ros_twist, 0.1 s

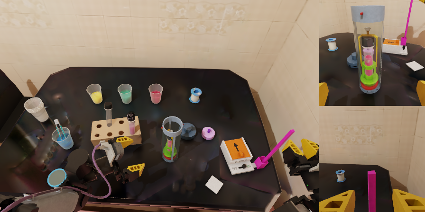R 266 -423 254, 99 13 10, 13 -99 1, 36. L 250 71 155, 50 -86 -6, -86 -50 1, 93. Camera -61 -31 788, 64 4 -77, 7 -100 0

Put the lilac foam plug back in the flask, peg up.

right_twist: {linear: {x: -0.063, y: -0.001, z: -0.013}, angular: {x: 0.29, y: 0.08, z: -0.40}}
right_gripper: {position: 0.036}
left_twist: {linear: {x: 0.060, y: -0.127, z: -0.051}, angular: {x: -0.05, y: 0.05, z: 0.21}}
left_gripper: {position: 0.093}
